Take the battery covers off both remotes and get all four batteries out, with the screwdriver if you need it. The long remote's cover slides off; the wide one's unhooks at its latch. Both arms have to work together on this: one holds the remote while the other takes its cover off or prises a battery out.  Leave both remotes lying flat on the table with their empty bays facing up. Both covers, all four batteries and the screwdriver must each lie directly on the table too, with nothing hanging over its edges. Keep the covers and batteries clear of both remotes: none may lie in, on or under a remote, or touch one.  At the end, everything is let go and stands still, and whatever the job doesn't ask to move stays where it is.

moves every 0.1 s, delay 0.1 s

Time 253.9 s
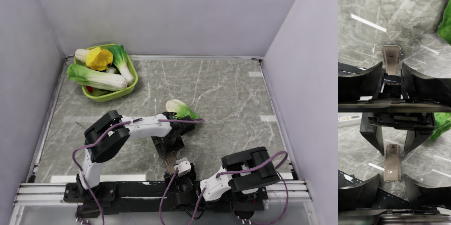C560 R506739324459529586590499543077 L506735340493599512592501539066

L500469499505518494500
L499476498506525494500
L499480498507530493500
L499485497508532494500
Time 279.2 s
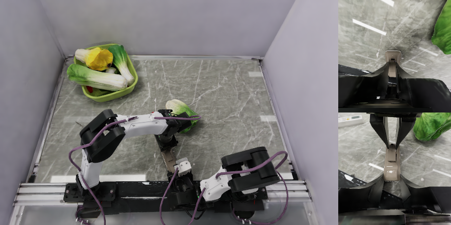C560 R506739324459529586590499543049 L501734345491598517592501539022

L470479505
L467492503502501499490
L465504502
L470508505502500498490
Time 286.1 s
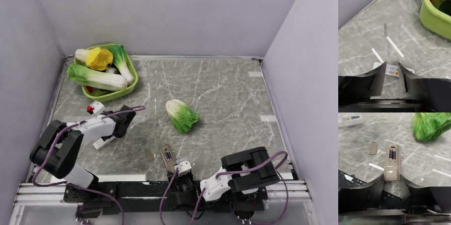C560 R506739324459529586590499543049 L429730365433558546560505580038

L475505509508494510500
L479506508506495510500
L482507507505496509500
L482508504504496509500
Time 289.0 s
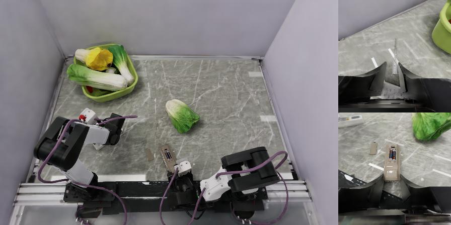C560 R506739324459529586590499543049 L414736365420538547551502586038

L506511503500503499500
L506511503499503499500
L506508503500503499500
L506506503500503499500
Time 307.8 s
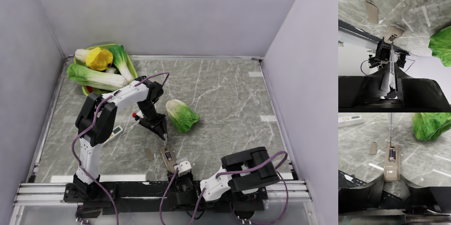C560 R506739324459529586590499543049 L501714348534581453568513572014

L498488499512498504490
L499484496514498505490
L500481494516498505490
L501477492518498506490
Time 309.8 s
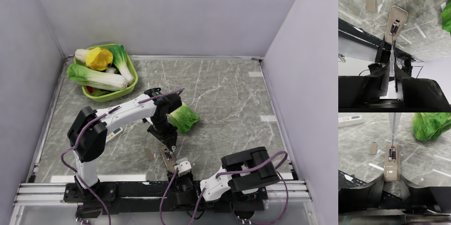C560 R506739324459529586590499543049 L509709335521594473574503567014

L501493503503499498490
L500493502503499498490
L500493502503499498490
L500494501
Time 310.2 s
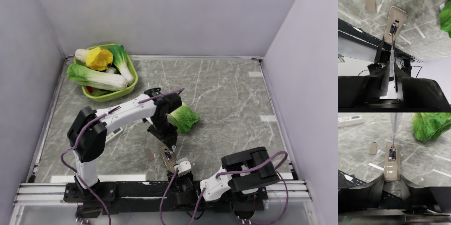C560 R506739324459529586590499543049 L509709335521594474573502568014

L500495501
hold
hold
L500502500
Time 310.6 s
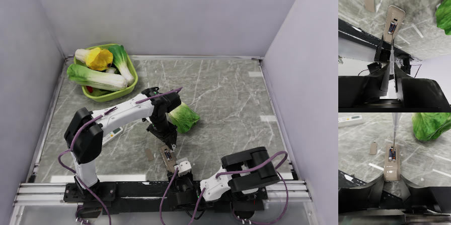C560 R506739324459529586590499543049 L509707336523594477573499569014

L500502500
L500502500
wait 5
L500502499502500501490
L499502498504499502490
L499502498504499502490
L500498499503499501490
L501495501
L501494501
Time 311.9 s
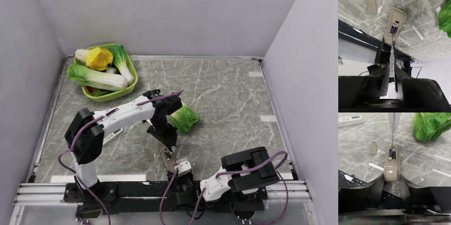C560 R506739324459529586590499543049 L509709335520595478573501569014

L501494501
L500494501
L501494500
L501496500
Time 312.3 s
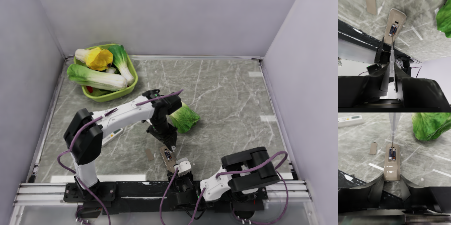C560 R506739324459529586590499543049 L508708335521596480572499569014

L501498500
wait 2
L502501501
L502502503
L502502502
L502502503
L502502502
L502502502
L502502502
L503503501
L503503501
L503503500
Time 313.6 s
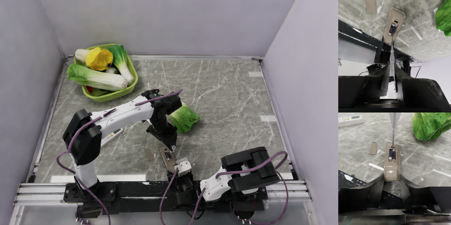C560 R506739324459529586590499543049 L509708335521596480572498569014

L503503499
L502503498
L502504497
L502504498
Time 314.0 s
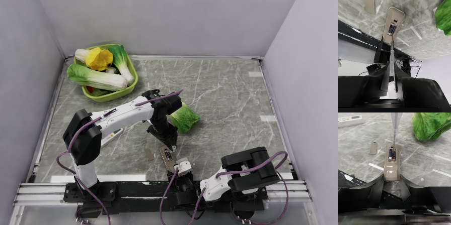C560 R506739324459529586590499543049 L509708335522596480572498569014

L501506499
L500509500
L500509500
L499509499
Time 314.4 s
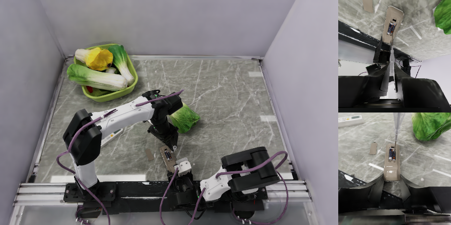C560 R506739324459529586590499543049 L510708335523596481572497569014

L498509498
L497509498
L497509497
L497509497
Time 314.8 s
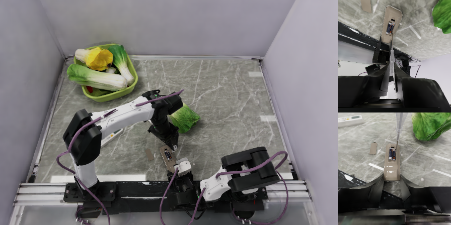C560 R506739324459529586590499543049 L510708335523595481572496569014

L497508498
L498506499
L499505499
L499504500
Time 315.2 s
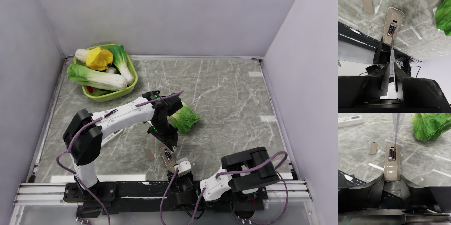C560 R506739324459529586590499543049 L510709335522596481572497569014

L500503500
hold
hold
hold
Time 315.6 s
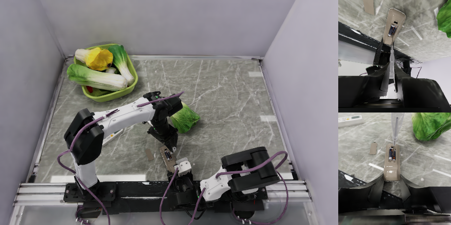C560 R506739324459529586590499543049 L509710335521596480572499569014

hold
L501500498503500500490
L502502496506500502490
L503503493510501503490
L503502490513501505490
L502502489515500505490
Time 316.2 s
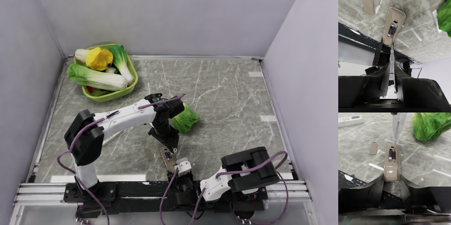C560 R506739324459529586590499543049 L510711333519597483573497569014

L502502490515499506490
L501501492516499506490
L502501494516498506490
L501500494516498505490
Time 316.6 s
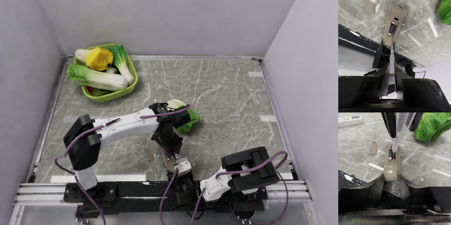C560 R506739324459529586590499543049 L512712329513599495574493567014

L501498495517498505490
L499497498513498503490
L498496502509498502490
L497494505506498500490
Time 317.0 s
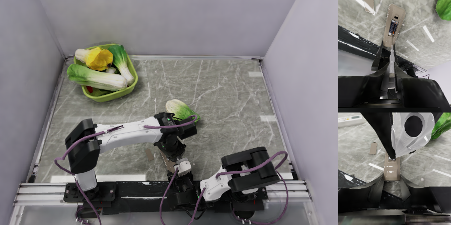C560 R506739324459529586590499543049 L513714326508599507575490565014

L497494504504499499490
L497494503504499499490
L497494503504500499490
L496491506499500497490
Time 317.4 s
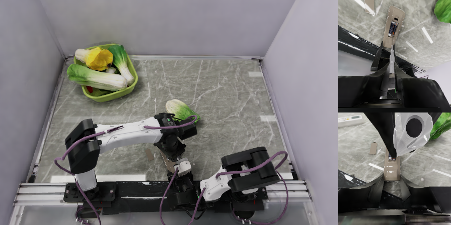C560 R506739324459529586590499543049 L513714326507599508574489566014

L495489509493500495490
L494488511488500494490
L494488513484501493490
L495486509484503493490
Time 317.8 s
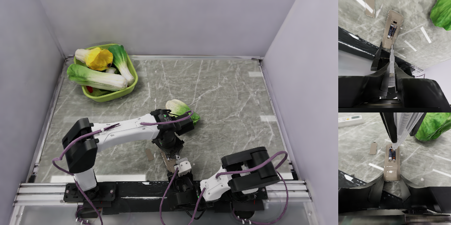C560 R506739324459529586590499543049 L512712330510599506572489569014

L497484505485504493490
L499483503485505493490
L500483503485505493490
L501484504485504493490
